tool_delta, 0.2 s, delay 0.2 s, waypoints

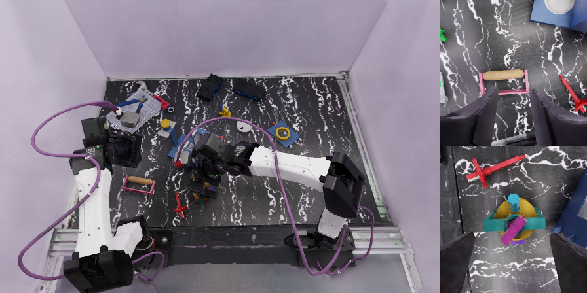R -71 827 339, -63 78 1, 5 2 100, 86. L -288 758 405, 17 77 62, 96 0 -26, 35. Camera 962, -1 87 50, 100 1 0

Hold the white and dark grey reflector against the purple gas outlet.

R506506475497500498501 L501500500500500499501
